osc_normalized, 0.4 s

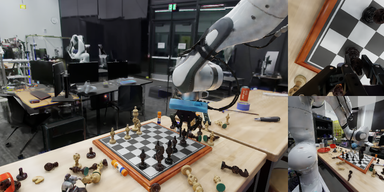R 464 -148 68, 0 0 -100, 87 49 1, 21. Camera 58 465 412, 72 -65 -24, -67 -74 3

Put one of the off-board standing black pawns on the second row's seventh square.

[-0.004, 0.003, -0.049, 0.000, 0.000, 0.000, 0.99]
